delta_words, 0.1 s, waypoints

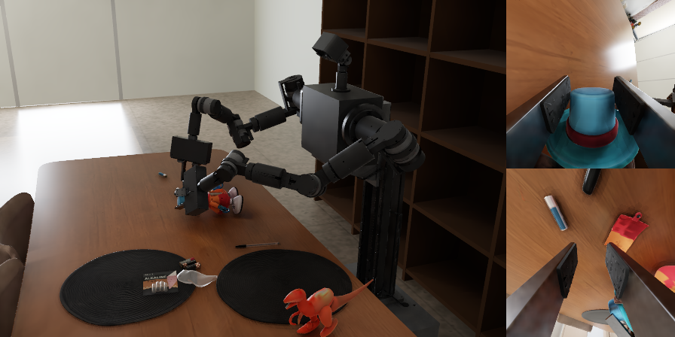R -263 763 1972, -15 97 -18, 94 9 -33, 30. L -270 771 1769, -60 56 57, -9 -75 65, 45. Camera 845, 0 34 94, 100 0 0

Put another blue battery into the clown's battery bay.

R left 42 down 12 away 45 tipaway 2 ccw 17 tipleft 2 close 1 L right 0 tipaway 0 close 7
